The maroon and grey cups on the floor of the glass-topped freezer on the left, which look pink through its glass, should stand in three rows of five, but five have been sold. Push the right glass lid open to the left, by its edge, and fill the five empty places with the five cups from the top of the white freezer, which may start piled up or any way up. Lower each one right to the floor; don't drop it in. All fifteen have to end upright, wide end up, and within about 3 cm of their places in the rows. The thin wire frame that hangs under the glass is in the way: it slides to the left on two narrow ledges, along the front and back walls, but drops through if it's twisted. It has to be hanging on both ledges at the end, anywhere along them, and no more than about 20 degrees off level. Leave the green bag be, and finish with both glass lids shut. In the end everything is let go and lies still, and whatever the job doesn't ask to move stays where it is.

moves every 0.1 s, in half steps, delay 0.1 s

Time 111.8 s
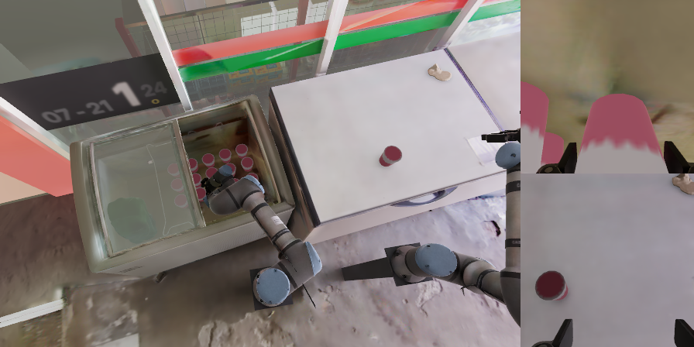C568 R713720377489586550598502518087 L405944395440577477537502407079

L501508496
L501506496
L503504497
L501504496
L500502498
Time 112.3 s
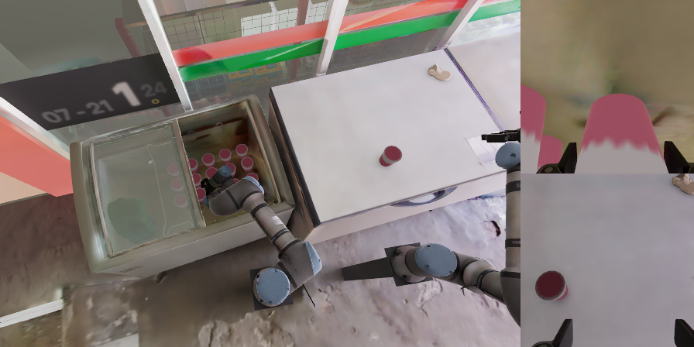C568 R713720377489586550598502518087 L405945394440577477537501407079

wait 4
L500500502
L500502502
L500504502
L500506502
L500508502
L500508502
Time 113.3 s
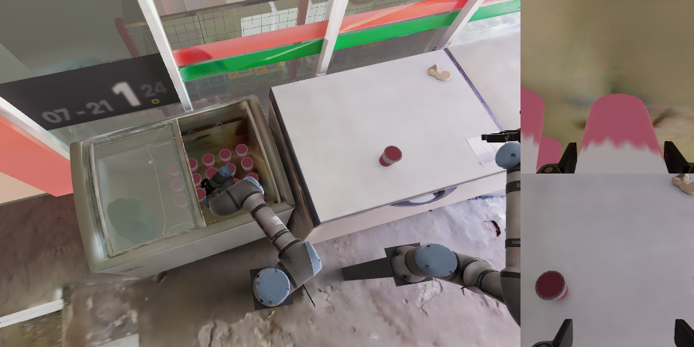C568 R713720377489586550598502518087 L405946394440577477537501407079

L500508502500498502490
L500508500
L500508500
L502508500
L502508500
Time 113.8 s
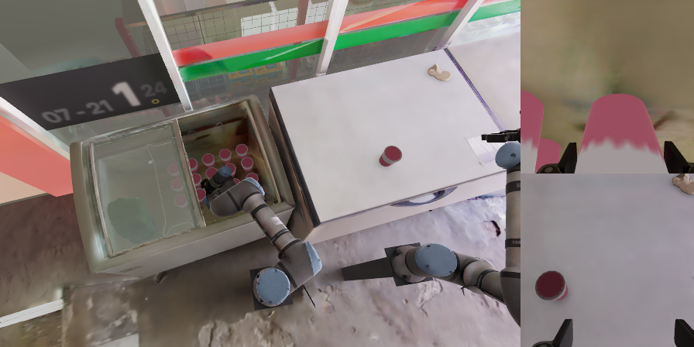C568 R713720377489586550598502518087 L404947394440576477538501407079

L502508500
L502508502
L502508502
L502508502
L502508500
